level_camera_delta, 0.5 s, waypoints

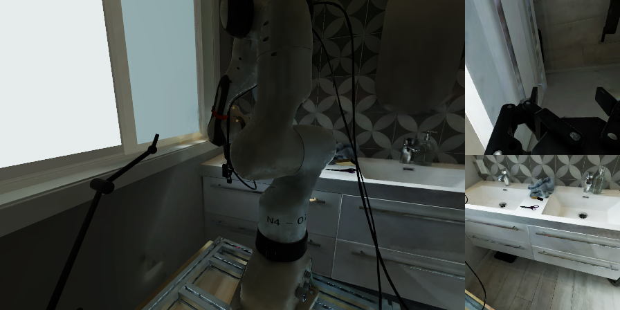R 7 332 914, 7 98 16, -51 17 -84, 83. Camera 324, 0 23 97, 100 1 0

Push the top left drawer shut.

R498499501501500500501
